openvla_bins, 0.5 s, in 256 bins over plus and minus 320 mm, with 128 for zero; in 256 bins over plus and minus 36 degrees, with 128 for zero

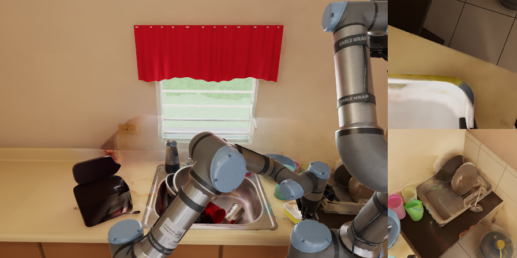R 644 -214 906, 38 58 72, 75 26 -61, 87. L 495 401 1131, 7 81 58, 35 53 -77, 4. Camera 875, 0 -92 -40

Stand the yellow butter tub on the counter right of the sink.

128 128 128 128 128 128 254 128 130 129 128 128 128 0
